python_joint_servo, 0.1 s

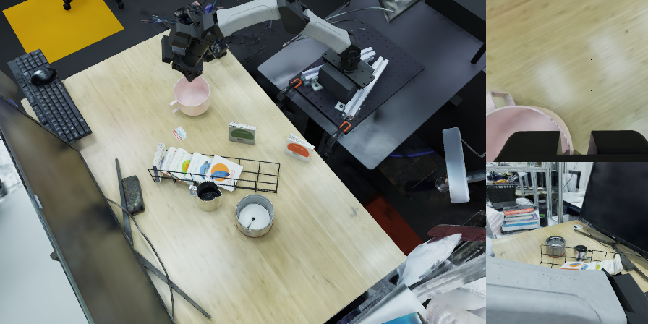R joints -35 143 125 -42 0 0, 458 -328 78, 40 -29 -87, -58 -81 1, 3. Camera 942 470 1245, -30 -33 -89, -74 67 0
arm.servo_j([-0.619, 2.496, 2.177, -0.737, 0.007, -0.002])
arm.gripper.move(0.003)

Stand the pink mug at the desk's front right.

arm.servo_j([-0.624, 2.495, 2.153, -0.709, -0.003, -0.009])
arm.gripper.move(0.000)
